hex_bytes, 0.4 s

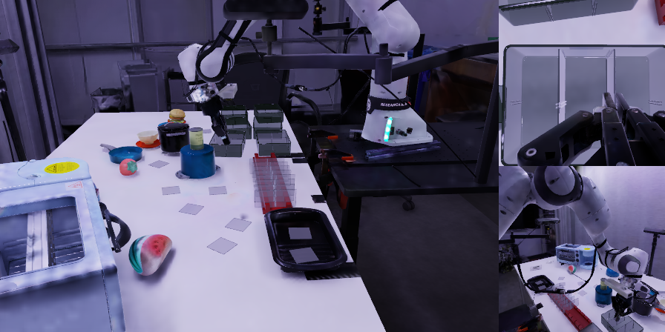R -83 489 1422, 37 93 -3, -8 -1 -100, 7. Camera 534, 0 38 92, 100 0 0

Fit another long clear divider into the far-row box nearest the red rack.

7FD8007F78007EC7FCC00
